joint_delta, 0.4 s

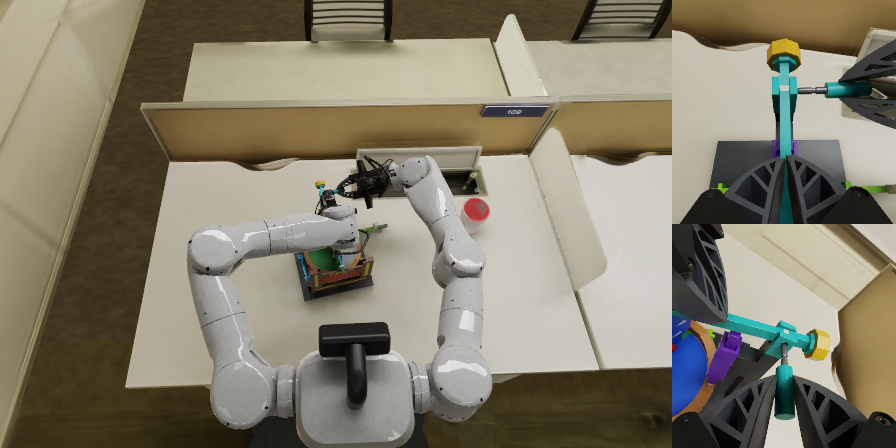R joints -11 -72 8 -30 40 -30 67, 610 -9 196, 9 86 -49, 84 20 50, 13. L joints -14 -70 19 -96 -151 -7 74, 538 36 188, 63 13 -77, 21 -98 1, 8. Camera -106 45 1272, 48 -3 -87, -4 -100 1

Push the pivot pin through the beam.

R498515493446487527461487 L478494525499475489479515
